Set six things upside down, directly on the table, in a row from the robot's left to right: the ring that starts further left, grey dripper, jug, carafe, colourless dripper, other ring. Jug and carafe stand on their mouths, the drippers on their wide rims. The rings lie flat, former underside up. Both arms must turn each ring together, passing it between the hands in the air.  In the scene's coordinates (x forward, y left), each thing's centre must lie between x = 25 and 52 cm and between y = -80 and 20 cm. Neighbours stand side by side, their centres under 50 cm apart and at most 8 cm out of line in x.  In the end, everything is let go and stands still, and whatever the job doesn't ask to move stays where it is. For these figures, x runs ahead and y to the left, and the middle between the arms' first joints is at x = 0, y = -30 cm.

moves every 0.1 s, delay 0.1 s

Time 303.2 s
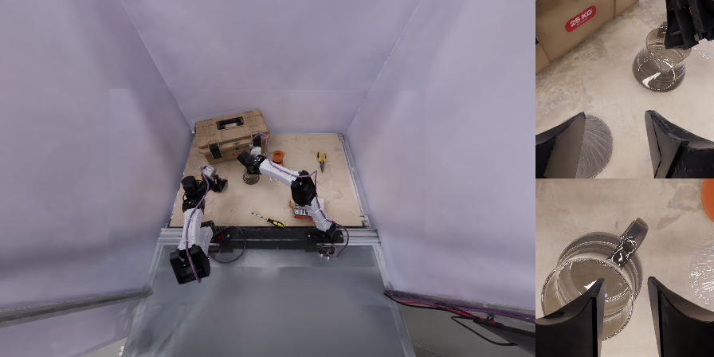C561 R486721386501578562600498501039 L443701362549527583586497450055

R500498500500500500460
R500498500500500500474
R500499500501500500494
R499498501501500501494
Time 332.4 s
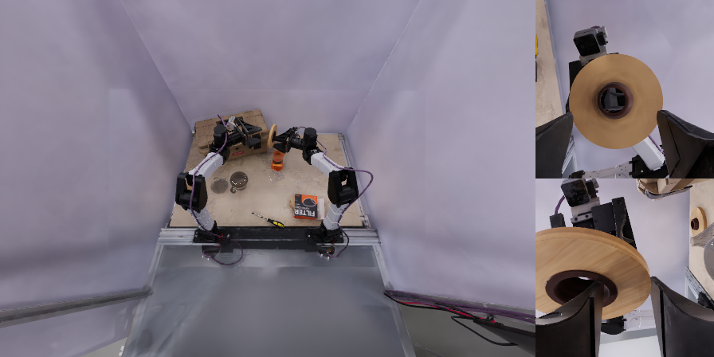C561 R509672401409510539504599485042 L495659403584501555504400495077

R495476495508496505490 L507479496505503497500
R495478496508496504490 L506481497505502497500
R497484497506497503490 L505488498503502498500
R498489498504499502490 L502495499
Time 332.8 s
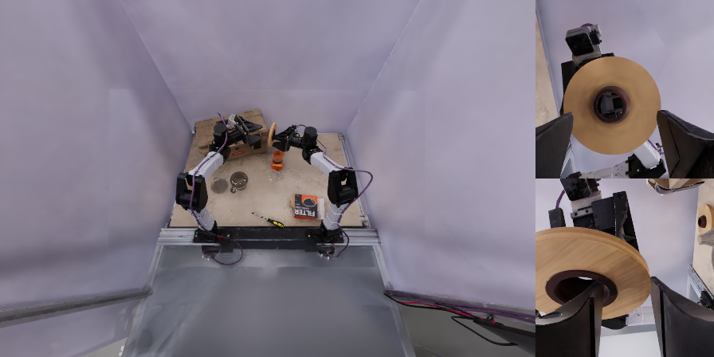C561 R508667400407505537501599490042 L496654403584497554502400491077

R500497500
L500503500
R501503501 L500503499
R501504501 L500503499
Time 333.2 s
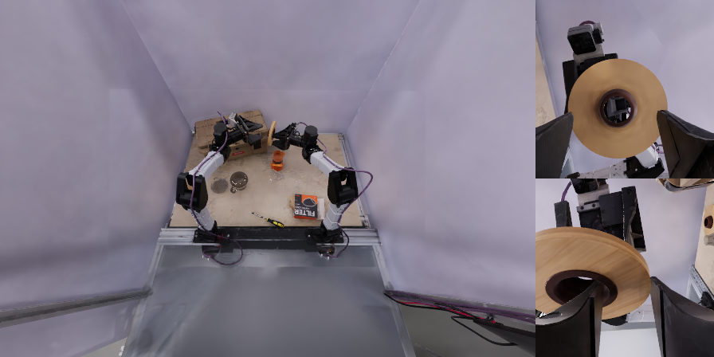C561 R508664399407502535500600493042 L497653403585496553501400491077

R501504501
R501504501
R501504501
R501504501
R501504500
R500504500
R500504500
R500504500
R500503500
R500502500
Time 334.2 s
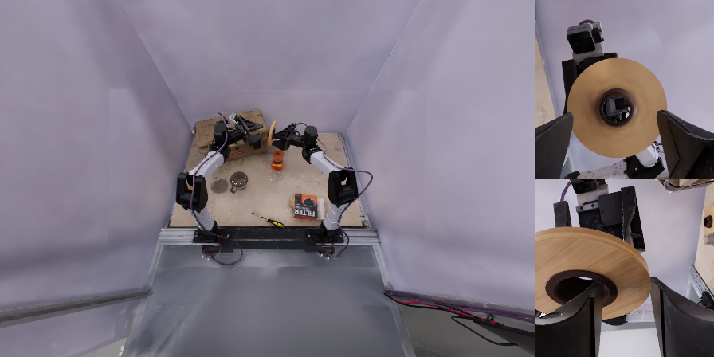C561 R508665399407502535500600493042 L497653403585496553501400491077

hold
hold
hold
hold
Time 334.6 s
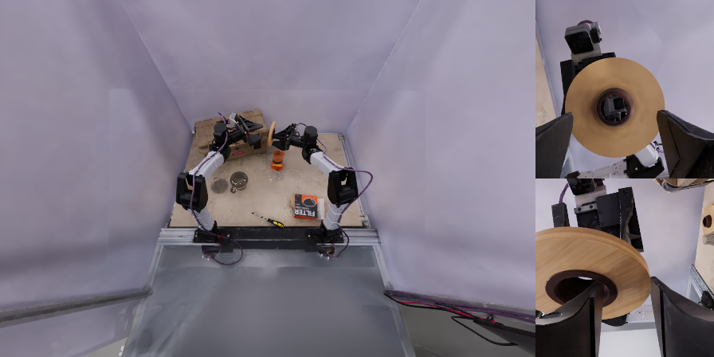C561 R508666399407503536500600492042 L497653403585496553501400491077

L507505500499500500500
L512508501498500499500
L513507501
L515507500
L512506502
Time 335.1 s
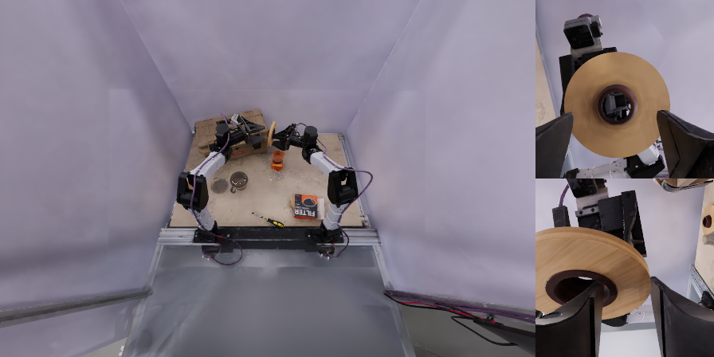C561 R508666399407503536500600492042 L500655401586496550500400492077

L511503502
L508502503
L508502504
L507501504
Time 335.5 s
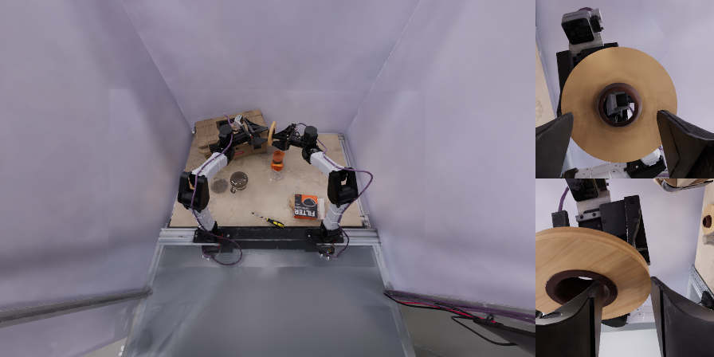C561 R508666399407503536500600492042 L503655400587496550500400492077

L507501503
L506500503
L505499502
L503500503
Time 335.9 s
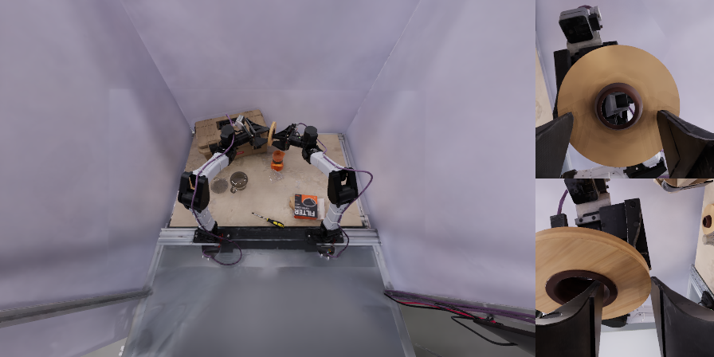C561 R508666399407503536500600492042 L505655399587496550500400492077

L502500504
L501500504
L501500504
L501500503
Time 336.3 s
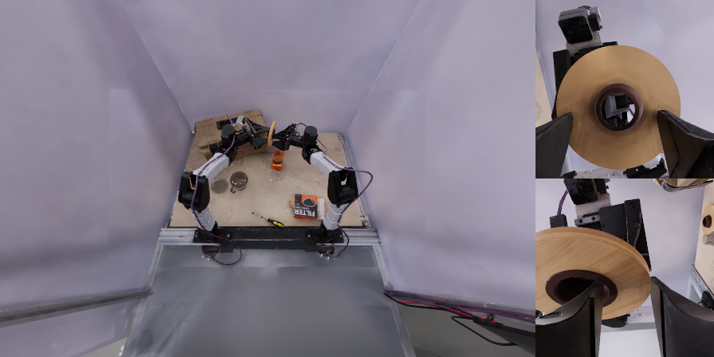C561 R508666399407503536500600492042 L506655399586496550500400492077

L501500503
L500500503
L500500502
hold
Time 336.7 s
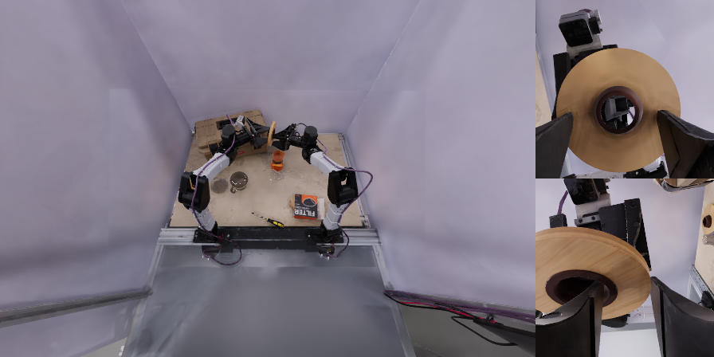C561 R508666399407503536500600492042 L506655400585496552500400492077

hold
hold
hold
L500500500500501500460
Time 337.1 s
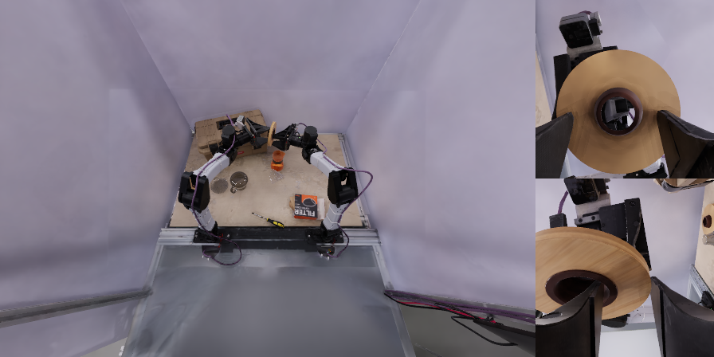C561 R508666399407503536500600492042 L506655400585496552500400492077

L500500500500501500460
L500500500500501500460
L500500500500501500460
L500500500500501500460
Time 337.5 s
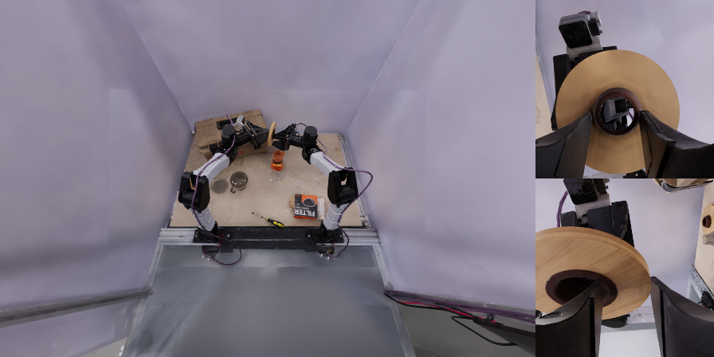C561 R508666399407503536500600492042 L506655400585496552500400492043

L500500500500501500460
hold
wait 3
R500499500500500500524
R501499500500500500524
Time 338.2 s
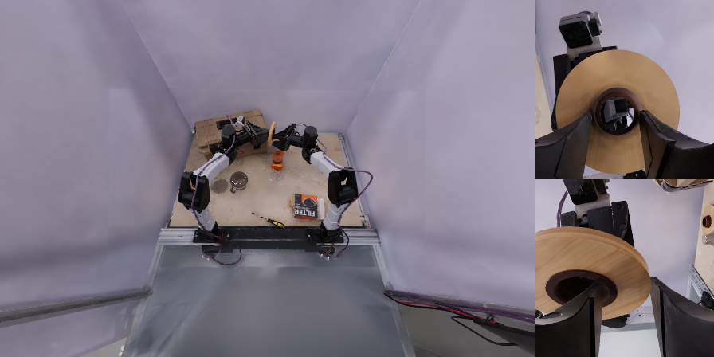C561 R508666399407503536500600492042 L506655400585496552500400492043

R500499500500500500523
L500496499
L499490497
L499489497503500499490
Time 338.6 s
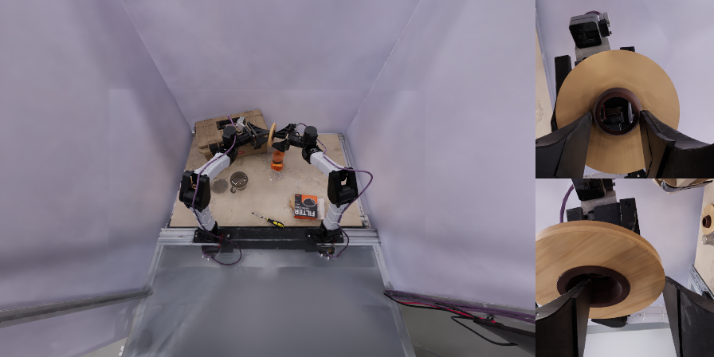C561 R508666399407503536500600491065 L506658401585498552501400495043

L499489497503500499490
R506499498 L499489497503500499490
R511500497 L499490497503500499490
R521500494 L499490497503500499490
R529500491 L499491497
R540496488501500500500 L507498502505500504490
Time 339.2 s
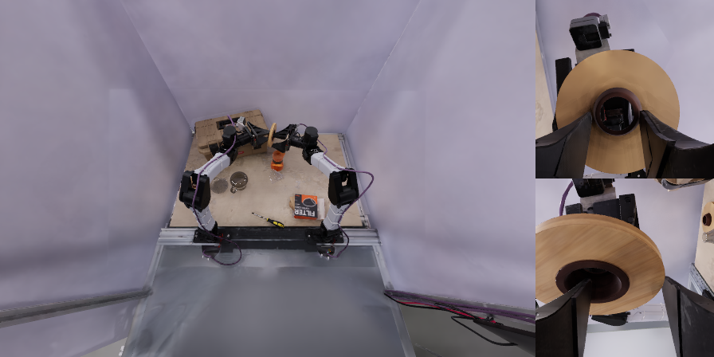C561 R509666398407504536500600491065 L506658401585498552501400495043

R545492485503501500500 L514505507508501508490
R536492486 L515508509508501509490
R533488482504501500500 L523525512506501512490
R532486481504501500500 L528545517503500516490
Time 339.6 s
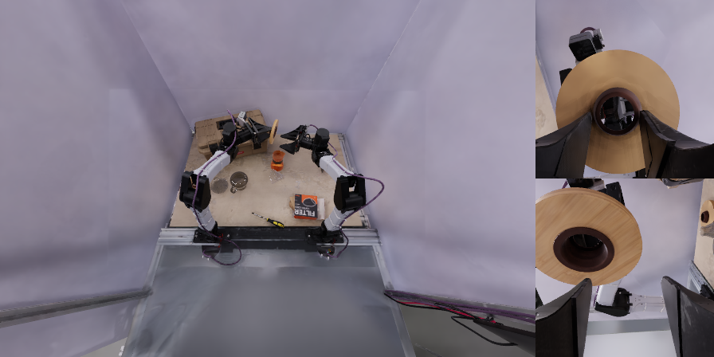C561 R521662394408502538500600493065 L509651401586494550503401483043

R534487480503502500500 L531556520501499518490
R536483481504503500500 L536558518502499520490
R534483481504504500500 L537555515504498522490
R529488483502503500500 L534549513505498520490
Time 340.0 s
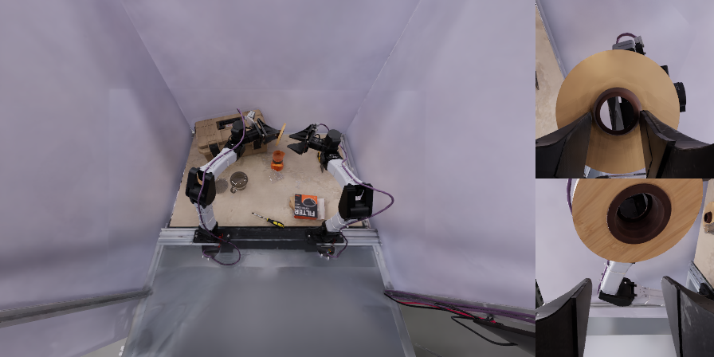C561 R530655388409499541499600500065 L518658403588502547514404477043

R526492488500504500500 L535548507505498521490
R523494493499505500500 L536549502505498521490
R521498496498505500500 L536549500504497522490
R520500500498506500500 L538549495504498522490
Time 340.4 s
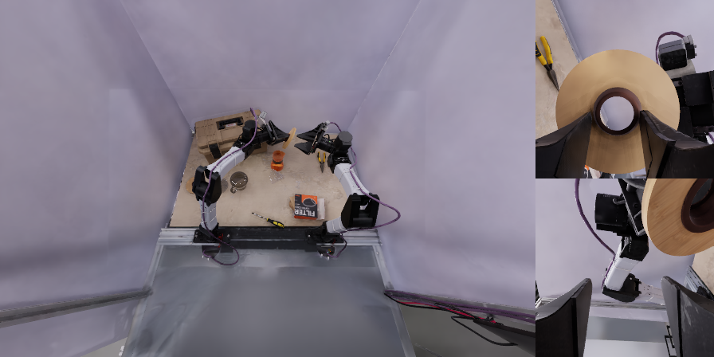C561 R537647383411495545499600508065 L530663401588511546528409468043

R520501503498506500500 L537549492504498523490
R519502505497507500500 L533549492504498523490
R519502507497507500500 L531553491505498524490
R519501507498508500500 L529557491505499525490
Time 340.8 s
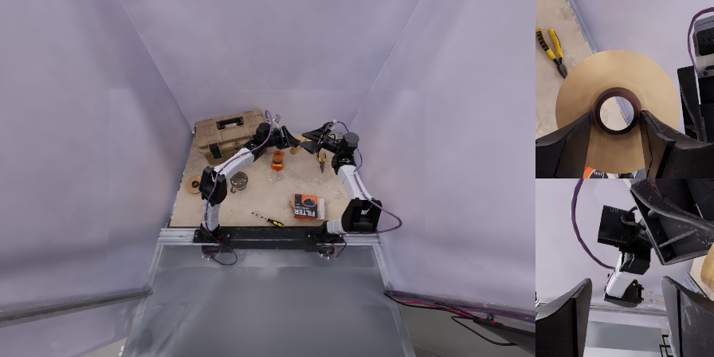C561 R542644382413494549500599512065 L543668396587520545540417460043

R517501508498507500500 L524557493505498524490
R519499509499509500500 L522562494505499525490
R520498511499510501500 L520565493506499526490
R519498511499509501500 L514559496505499523490
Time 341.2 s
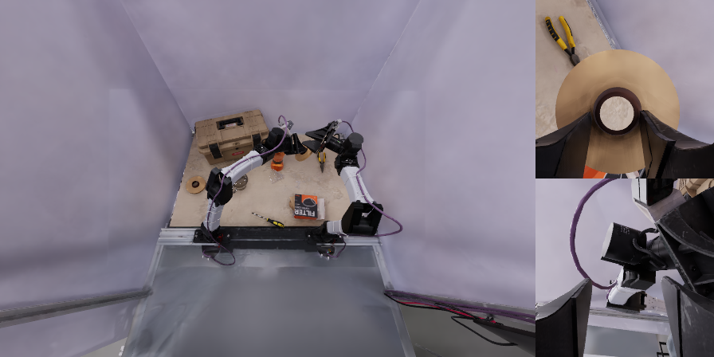C561 R545642382416493553500599514065 L552676390584531545552428453043

R521497511500510501500 L513562494506499525490
R522496511501510500500 L513563492506499526490
R520496511501509500500 L510556495506499523490
R520495509501509500500 L511560491506500524490
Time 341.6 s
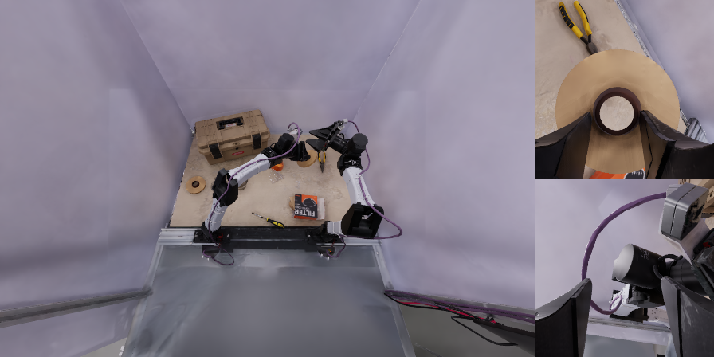C561 R550639383419491558501599516065 L558686387578542546562442448043

R521493508502509500500 L510564489507500526490
R519494508502509500500 L506557494506499523490
R519494506502509500500 L508559491507500525490
R517494505503509500500 L508561489507500527490
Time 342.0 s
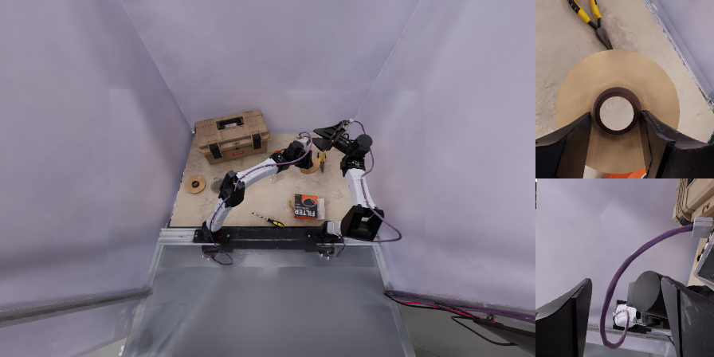C561 R554637383422490562502598519065 L563696382572551548569456443043

R515496505502508500500 L505553494507500523490
R516498504502509500500 L504559489507500525490
R518500504502509500500 L502564487507500526490
R518502505502509500500 L500558491507499524490
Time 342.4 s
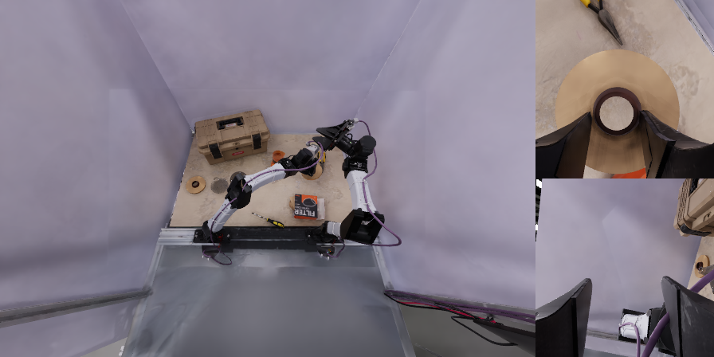C561 R556634381425487565504597523065 L568704377565558550573472438043

R519504504502509500500 L500561489507500523490
R518504504502509500500 L496561489506500522490
R518504504501509500500 L495557492506500521490
R517504505501508500500 L494552494505499518490
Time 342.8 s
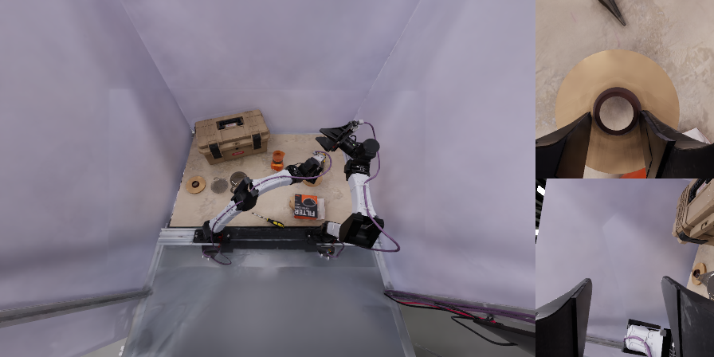C561 R559633379429486569505596526065 L572715372557563552574486435043

R514505507500506500500 L492547498504498515490
R512508509499505500500 L490543500503498512490
R511510511498505501500 L489540503502498510490
R510510511498504501500 L489541503501498509490
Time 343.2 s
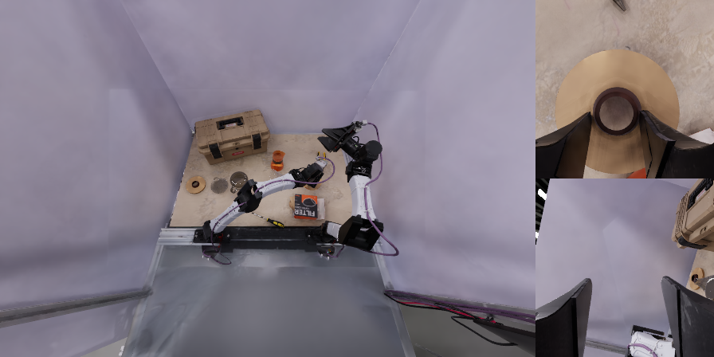C561 R560631378430484570506596528065 L573721371554565554575493434043

R510510511498504501500 L488544502501498510490
R510509510498504501500 L488546502500498510490
R509508510498504501500 L488546502500498510490
R506507509498503501500 L488546502500498510490
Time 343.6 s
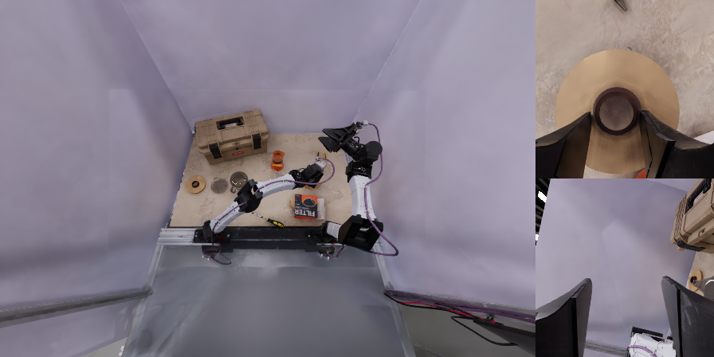C561 R561632379432484571507596528065 L573722371554565554575494434043

R503505506 L487545501500498510490
R501503503 L487544501500498510490
L487542501500498509490
L488539501500498509490
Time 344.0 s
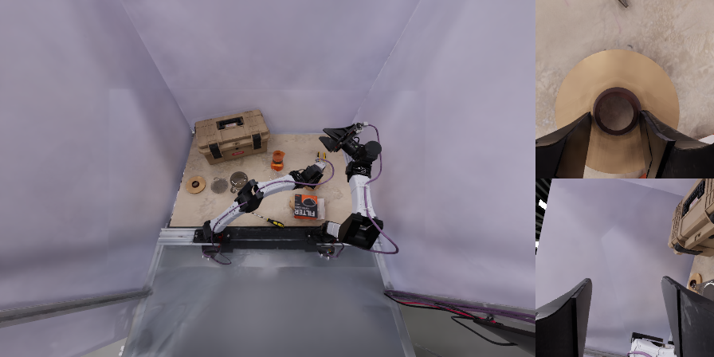C561 R563634381434485573506597525065 L573724371553565554575494434043

L488538501500498509490
L488536501500498509490
L488536501500498509490
L488534501500498509490
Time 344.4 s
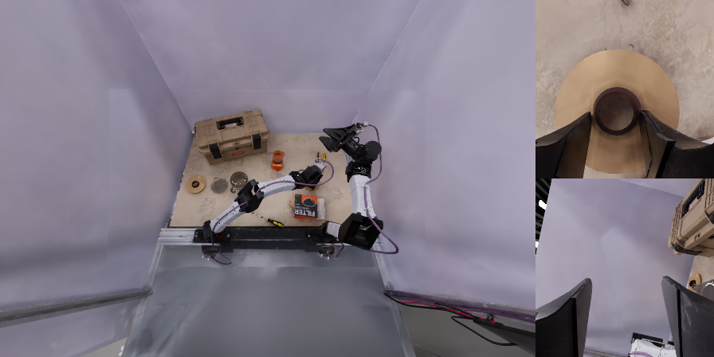C561 R563634381434485573506596526065 L573727371553565555575495434043

L490526500500499507490
L495511500500499504490
L498499500
L498499499
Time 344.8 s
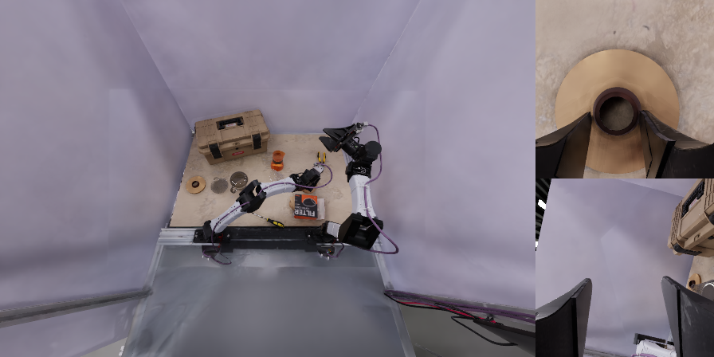C561 R563634381434485573506596526065 L570734372548568556576500435043

L499499499
L499499499
L499499499
L499499499
L499499499
L499499499
hold
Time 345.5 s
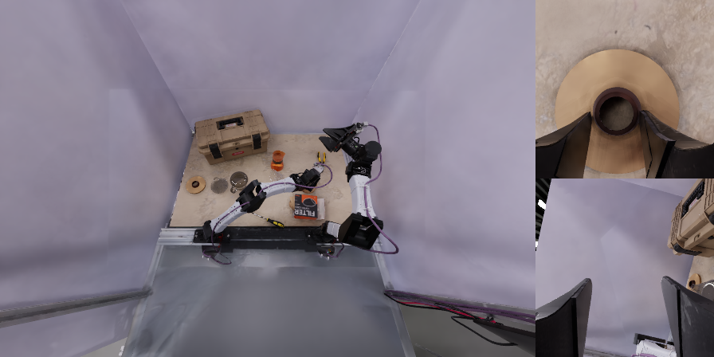C561 R563634381434485573506596526065 L570734372547569556576500435043

hold
hold
hold
hold
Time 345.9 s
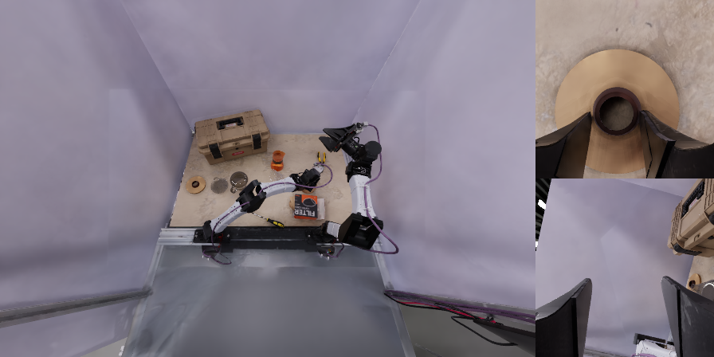C561 R563634381434485573506596526065 L570734371546569555576501435043

R500499499500500500472 L501499500500500499527
R500500499500499500472 L501499500500500499527
R500500499500500500480 L501499500500500499526
L502499500
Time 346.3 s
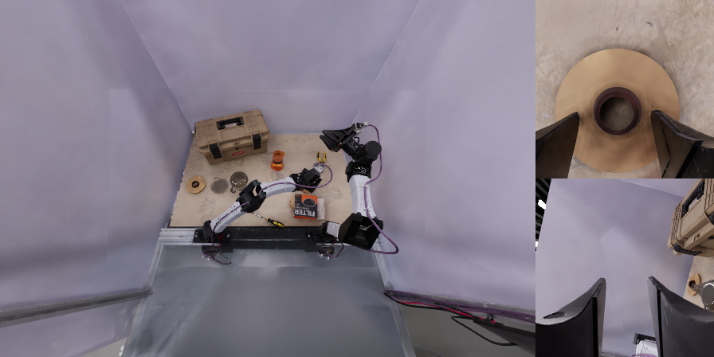C561 R563634381434485573506596526038 L569734371546569555576501435067

L502499500
L502499500
L502499500
L502493500
L502487500
L502473500
L502459500
R496506510500499495500 L491454505
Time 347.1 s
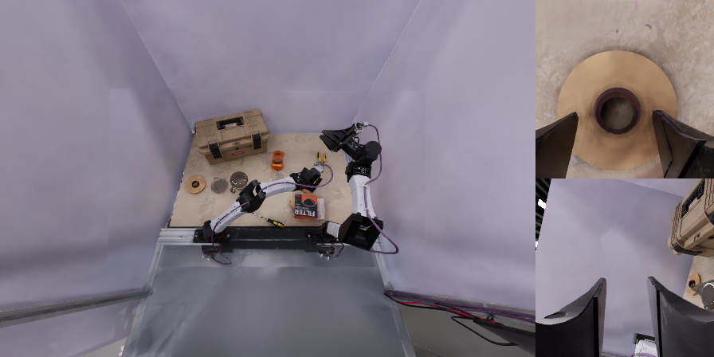C561 R563634381434485573507596526037 L570732372546569555576501435069

R493512521500499490500 L480456509499499500500
R491517529499499486500 L470464510498498502500
R489518533499499485500 L463459514498498501500
R489518532499500484500 L458456518499497500500
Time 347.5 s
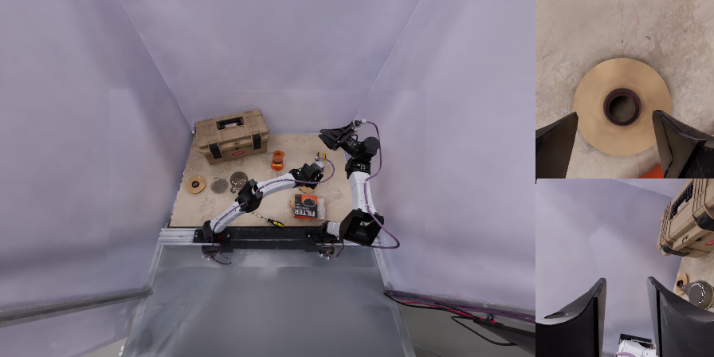C561 R562637386432490573514595527037 L568723373546569556577500436069

R490518531500501484500 L456456518
R494513524500502488500 L468465511
R494515524499502487500 L469468508499500500500
R493516525499501486500 L468471505499500501500
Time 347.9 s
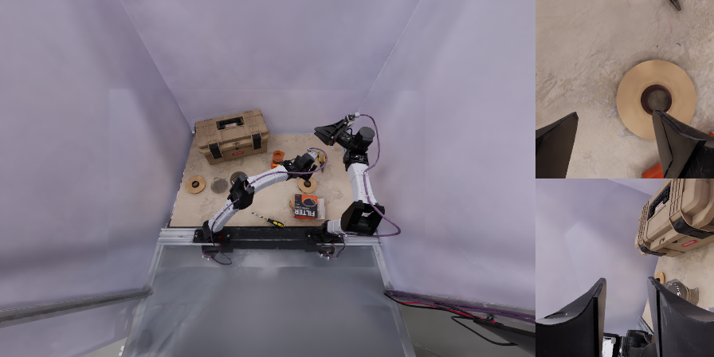C561 R559642393431499572526593527037 L557712380544569558580499440069

R490516529499500484500 L461470506498500502500
R492514523499500488500 L467473506
R491519523498500487500 L465467506500499500500
R489521524498500485500 L463466504500499500500
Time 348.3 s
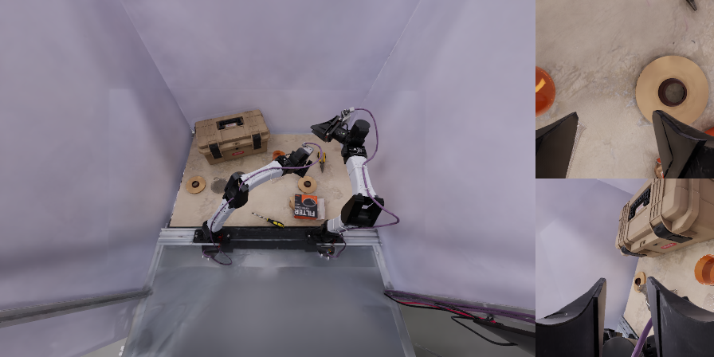C561 R557645400431507572537589527037 L549707382542570558581499442069

R487519526499499483500 L461469500499499500500
R481525525499498480500 L457467502500498499500
R478531523498498477500 L454467504501498498500
R481527517498498481500 L463474503
